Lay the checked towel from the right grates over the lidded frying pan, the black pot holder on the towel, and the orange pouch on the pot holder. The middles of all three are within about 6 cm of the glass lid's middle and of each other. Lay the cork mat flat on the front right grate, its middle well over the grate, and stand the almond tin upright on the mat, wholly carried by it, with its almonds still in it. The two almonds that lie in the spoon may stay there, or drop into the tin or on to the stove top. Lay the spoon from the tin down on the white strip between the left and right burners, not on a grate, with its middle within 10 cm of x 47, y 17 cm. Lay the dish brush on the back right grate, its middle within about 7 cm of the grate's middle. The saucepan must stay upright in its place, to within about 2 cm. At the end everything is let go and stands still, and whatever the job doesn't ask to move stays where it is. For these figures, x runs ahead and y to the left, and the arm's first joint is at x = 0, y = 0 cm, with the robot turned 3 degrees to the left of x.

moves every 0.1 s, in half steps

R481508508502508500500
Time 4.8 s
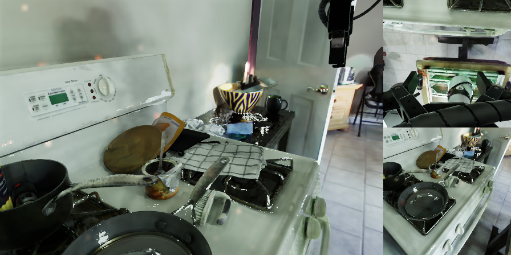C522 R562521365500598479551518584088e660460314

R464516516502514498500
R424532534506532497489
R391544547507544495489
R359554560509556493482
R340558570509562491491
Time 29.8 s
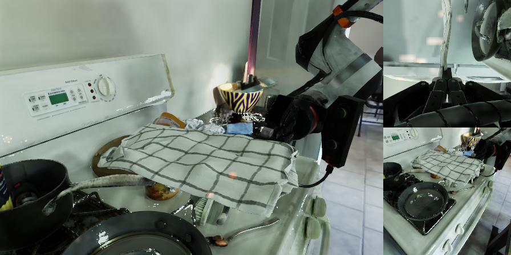C522 R523545342432504427500600505002e633460335

R420502339499510494498
R429504354499508494498
R437508371501508494498
R451524394505510494498
R459538413509510495498
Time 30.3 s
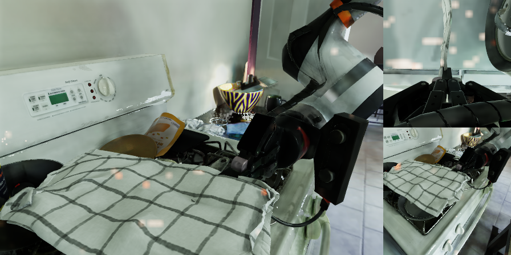C522 R508544315432503427500600504002e632459329

R470566439514512497498
R480594458518512498498
R488610477520514498498
R493616487522512498498
R501600506519510496498
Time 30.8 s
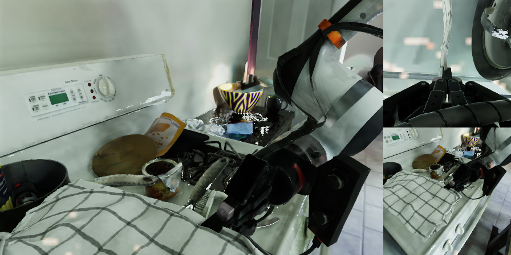C522 R504557308428508431498599514002e625461329

R508582523513508495498
R507562529509508495498
R507548533506508497498
R505534525504506496498
R506524515502504496498
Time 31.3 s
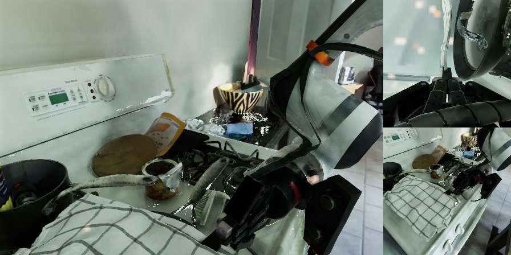C522 R504565312427512433499598518002e619462330

R507516507502504498520
R508514503502502498520
R510514503502502498519
R510514503500502498510
R510514503
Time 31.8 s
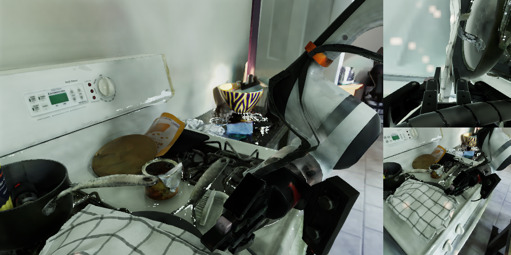C522 R504566312427512433499598518022e619462331

R510512501
R508508499
R506502499
hold
hold
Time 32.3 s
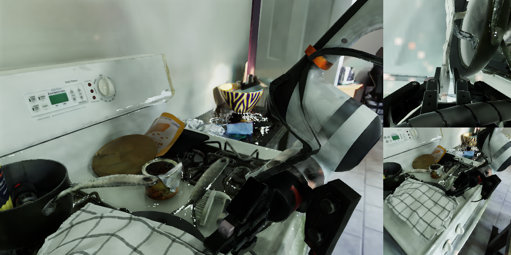C522 R505568313427512433500598518021e618462331

hold
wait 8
R515496514
R529496527
R553492550502500498500
R572488566504498498500
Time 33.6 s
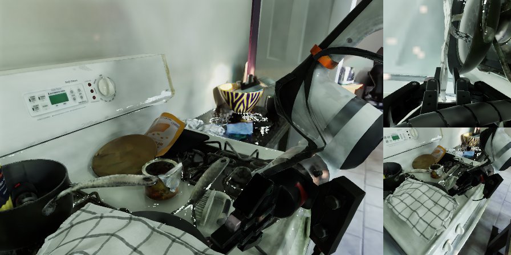C522 R509568317425513435501598519021e621462331

R573478586513498495500
R566468599521498492500
R560454619532498485500
R556448639542500480500
R550440656551502477500
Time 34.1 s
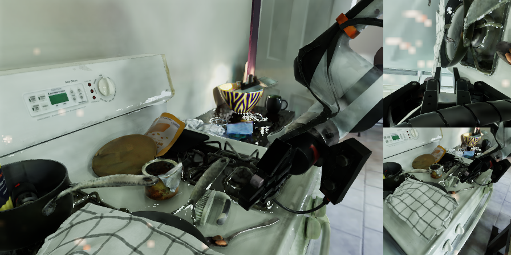C522 R520563338427529438506593536021e635459330

R545436668555504476500
R524444675557506474500
R503452679557506474500
R467468680555504474500
R439484679553504473500
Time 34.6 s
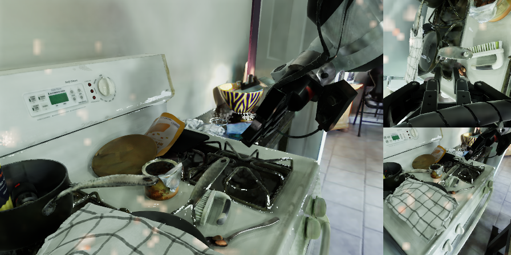C522 R524552369430557457518572567021e645458326

R408500671551504473492
R384516669549504473492
R368528667547502473490
R358532668547502473500
R355530672547502475494
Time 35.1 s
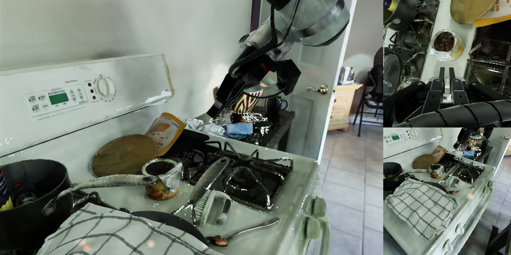C522 R508550397438576480527545585010e630461334

R353528672547504475500
R351524671547504477494
R349522671547504477500
R354524662544504481494
R359528654542504480500
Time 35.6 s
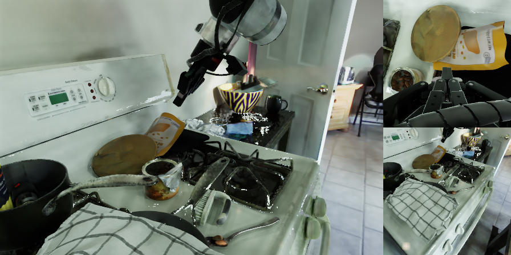C522 R487551423447585502532517593002e608470345

R367546641536504484500
R370560629532504487500
R378576606523502490500
R388586589517502492500
R408578569513502491499
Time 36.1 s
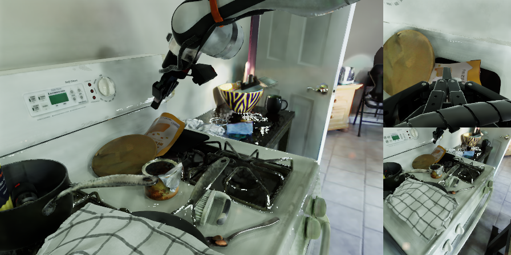C522 R469560441451586514534504594001e590487355

R426564555509502493499
R450542537507500493499
R467524525507500493499
R478514516505500492499
R485510508505500492499
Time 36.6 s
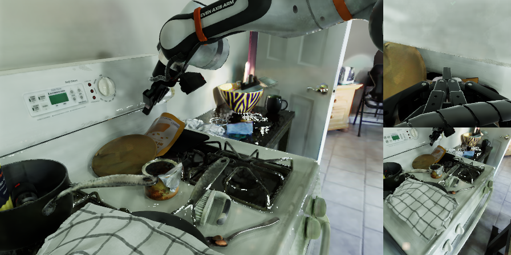C522 R463565446450585516535503594001e584497359

R489512507505498492499
R491516505505498490499
R489516505505500492499
R489508505
R490500501
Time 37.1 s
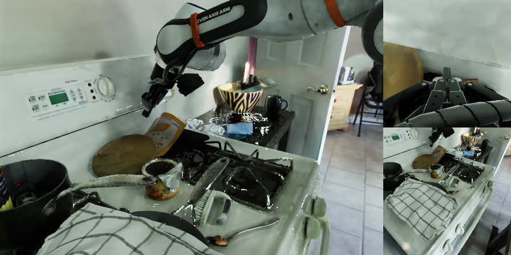C522 R462568447454587517535500594001e583500360

R494494499
R498492498
R502494500
R504498500
R504500498
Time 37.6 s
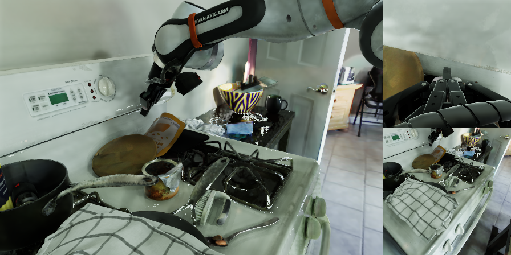C522 R461567447454587518535499594001e582501359

R504500498
R502500496
R502500496
R502500496
R502500496
R502500496
R502500496
R502500496
R498518500
R492534501
R483556504
R473574507
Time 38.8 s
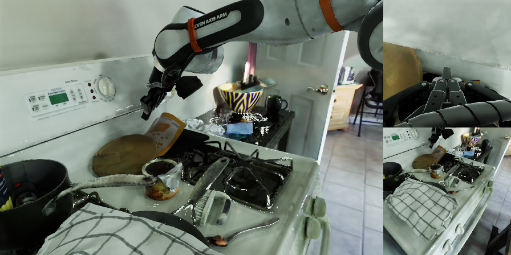C522 R462571446455588517535500594001e581502360

R469572511
R464562516503500506499
R466538519503500508499
R472520517503500508499
R484502514503500508499
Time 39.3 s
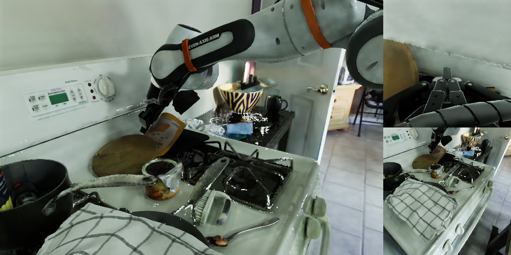C522 R460581446457589516534499594001e579507361

R495496512501500508499
R509492511501500508499
R523492510501500508499
R535490508501500508499
R546488505499498506499
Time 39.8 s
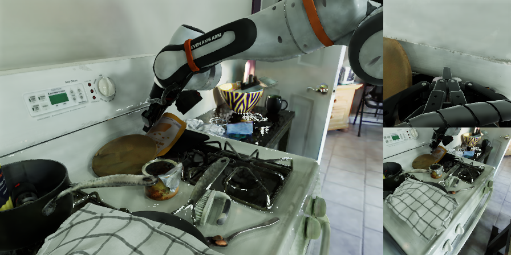C522 R463581448456588518536499593001e580505361

R548488501499498506499
R546488499499496506499
R533492495499496506499
R519494492499496506499
R509496491499496508499
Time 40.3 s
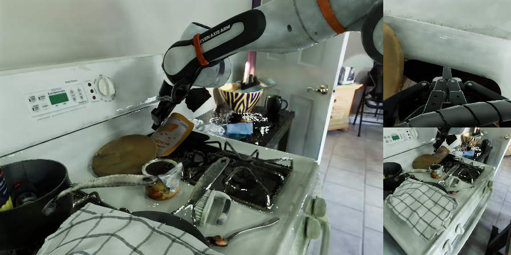C522 R469580449457588518536498593001e583499360

R501496492499496508499
R501496494499496508499
R498496496499496508499
R500496498499498506499
R500496500
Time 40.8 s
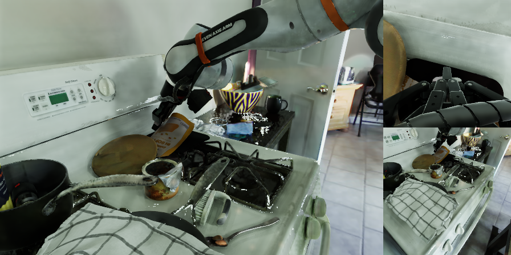C522 R469580448454587517535500594001e584498360

hold
hold
hold
R498476502
R496454502
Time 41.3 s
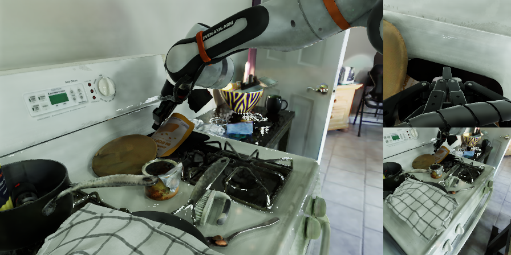C522 R469578448453587517535500594001e585497360

R494426503
R494406503
R510414505490506501499
R523430508482510502499
R547458515467518507499
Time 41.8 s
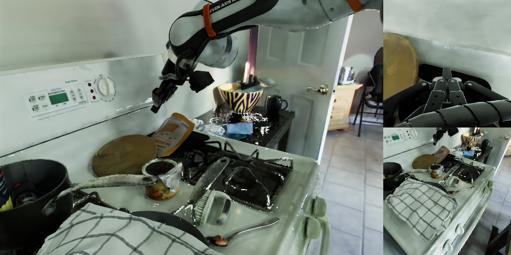C522 R470564449450585515536505593001e589492360

R561478514455524511499
R579490514444530518499
R591492512435534521499
R600494506429536525499
R604492503427536527499
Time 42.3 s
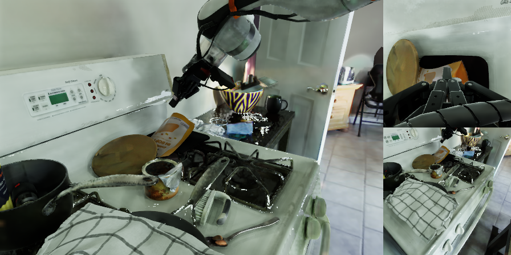C522 R485561454438578497549542576001e598487365

R608502501427536527514
R612514502427534527510
R612526504429534527518
R612534506431532525509
R598538502439528524516
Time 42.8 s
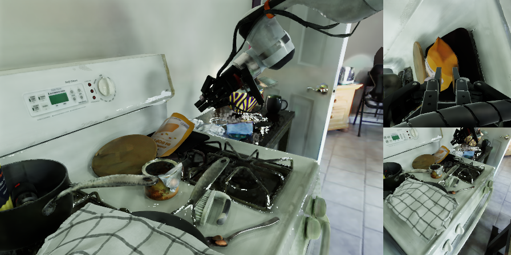C522 R506565457422560482551578537021e610484371

R584540501446524520508
R555554492458518516510
R532570485468514513500
R508568483479506508500
R494564485487502505500
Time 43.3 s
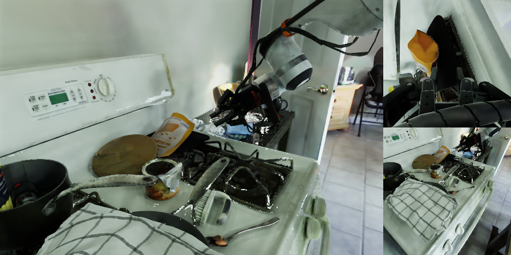C522 R516576454415548480546588514032e615484374

R490542497492500501500
R491522507
R494510515
R496506518
R496506518
R496506518
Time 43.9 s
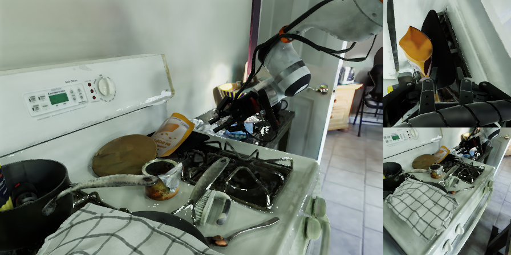C522 R515580453415548479546588513032e615485376

R496506516
R497504514
R497504508
hold
hold
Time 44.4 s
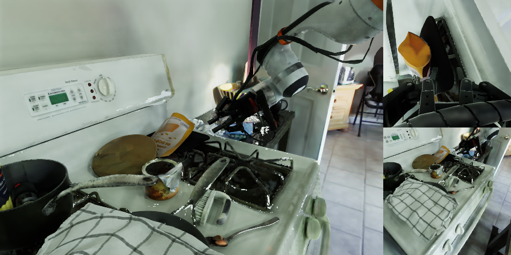C522 R515581455414547479546588511032e614487377

R502496496
R503496494
R503498494
R501500494
R501500494
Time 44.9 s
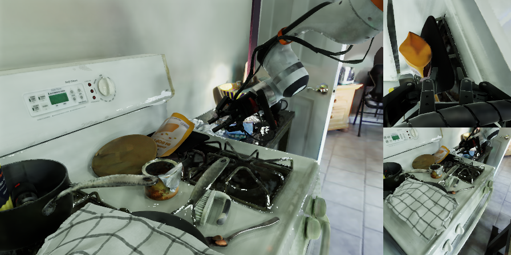C522 R515580455414547478546588511032e614487377

R500500496
R500500496
hold
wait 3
R494506485
R483514474
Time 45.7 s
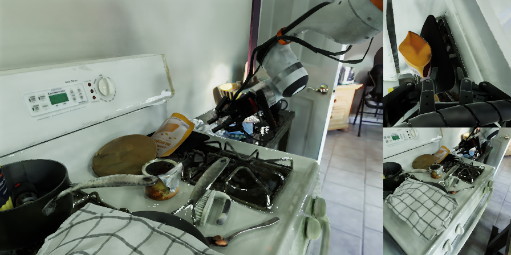C522 R514581454415547478546588511032e613487377

R476518463
R470520459
R474516465
R477510473504506502500
R480506480504506502500
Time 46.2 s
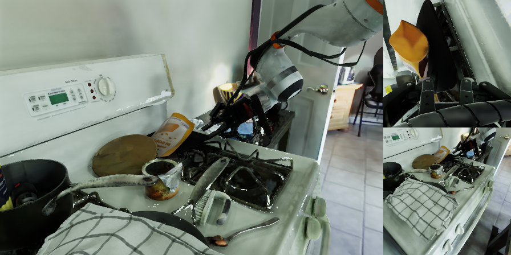C522 R509584448416548475546588510032e611487376

R484502482506506503500
R491498489506506503500
R495498493506506503500
R498496496506506503500
R500498498506504503500
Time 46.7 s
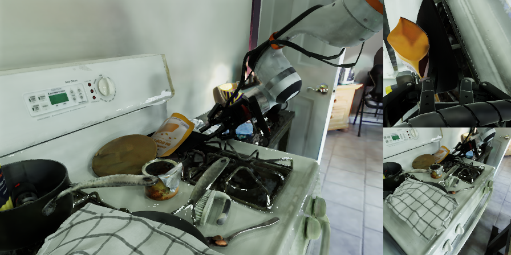C522 R508584446415547475546588510032e611487375

R498498498506504503468
R498498500506504503468
R500498498506504503470
R500496498504502502480
R502496500502502500486
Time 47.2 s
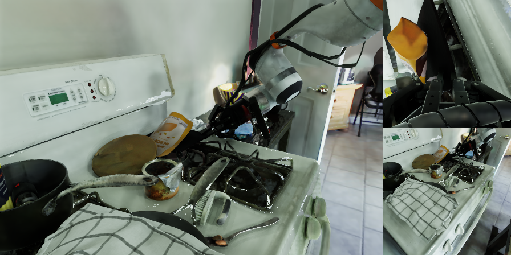C522 R508583446414547478546588511013e611486374

R502500500500500500486
R502492502497500506487
R502482502496500516490
R506466505494500523490
R509452507491498531490
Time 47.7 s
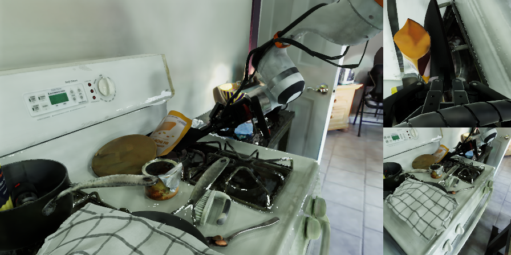C522 R507580446411541479539591509010e613485375

R527444515490496535489
R542442522490496535490
R563454535493496529492
R576468542494498523494
R582478547494496519495
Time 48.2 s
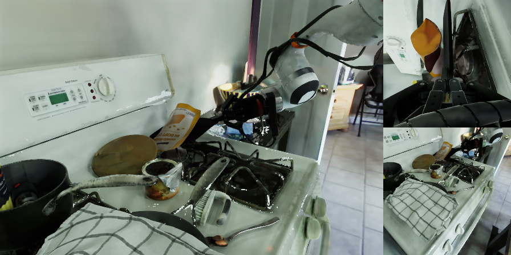C522 R517572451405525479524597506004e619485378

R579480549494496517495
R571470534494492517495
R561460516494486519495
R545438489492480521495
R534422467492476521495
